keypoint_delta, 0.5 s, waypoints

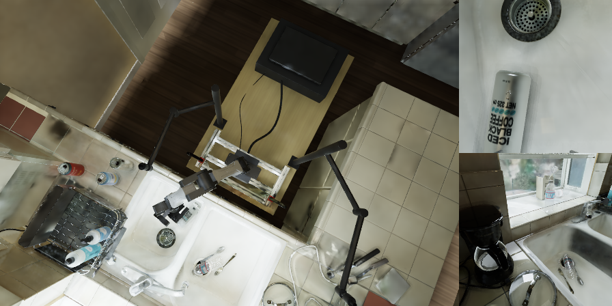R -281 1338 -113, -9 91 -40, -79 17 58, 74. Camera 1233, 0 99 15, 100 0 0

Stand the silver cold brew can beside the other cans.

R533536493487458456519495463
